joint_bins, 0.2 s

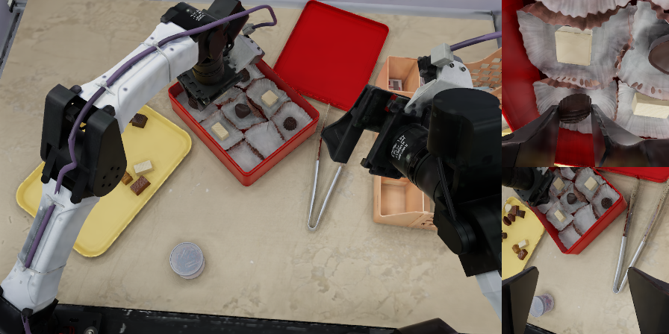R joints 18 57 60 -35 -5 28, 282 -177 263, 76 34 -56, 8 -90 -43, 87. L joints -29 146 135 -67 -8 18, 461 90 39, 23 2 -97, -69 -70 -18, 32. Camera -3 -43 808, 38 2 -92, 7 -100 1

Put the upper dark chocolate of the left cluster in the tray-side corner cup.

128 128 128 128 128 128 255 128 132 132 125 127 128 8
